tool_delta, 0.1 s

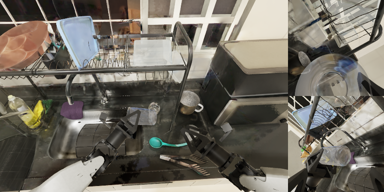R 155 462 248, -71 -9 70, 42 74 52, 89. L -31 476 321, 59 -16 79, 29 -87 -39, 68. Base. Head 0 49. Camera 786, 0 75 66, 100 0 0

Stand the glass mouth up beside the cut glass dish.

R505509484493499494501 L494496502504497507490 B500500500 E500500
